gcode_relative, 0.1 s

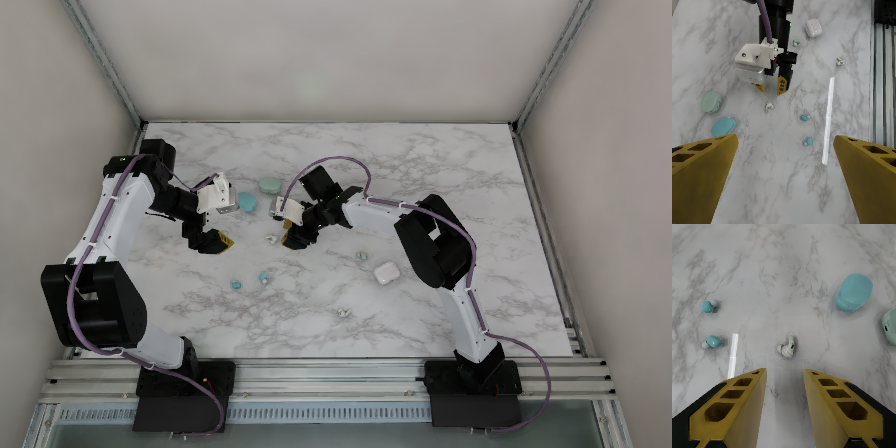R 339 112 42, 2 69 -72, 100 -6 -2, 39. L 284 217 187, 9 -62 -78, -99 -15 1, 94. Camera -164 1 956, 50 -1 -86, -1 -100 1

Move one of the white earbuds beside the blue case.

T1 G91 G1 X0.0 Y-0.1 Z0.7 A0.0 B0.0 C0.0 S38.1
